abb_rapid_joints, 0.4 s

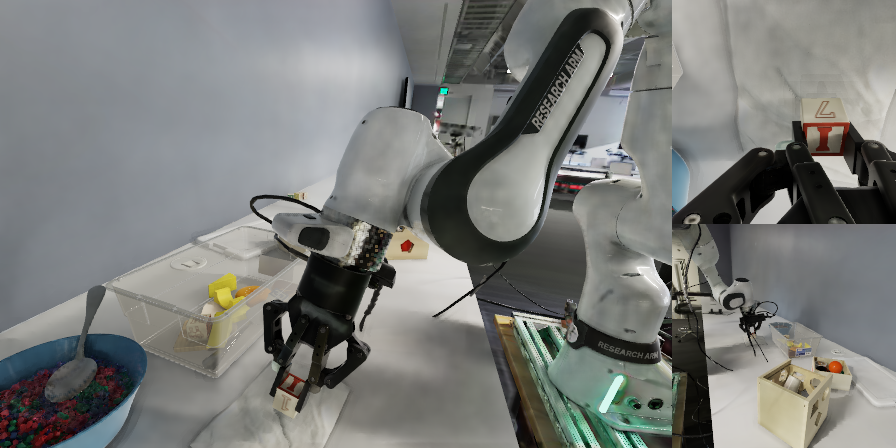R joints 17 7 17 -139 21 167 -70, 474 327 49, 22 31 -93, -97 13 -18, 30. Camera 365 617 354, 23 -93 -30, -96 -26 8
MoveAbsJ [17.4,7.1,17.3,-139.2,21.5,167.0,-69.5], vmax, fine, tool0;
g_MoveTo 30.0;

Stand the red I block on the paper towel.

MoveAbsJ [17.4,7.9,17.5,-137.5,21.8,167.6,-70.4], vmax, fine, tool0;
g_MoveTo 0.0;
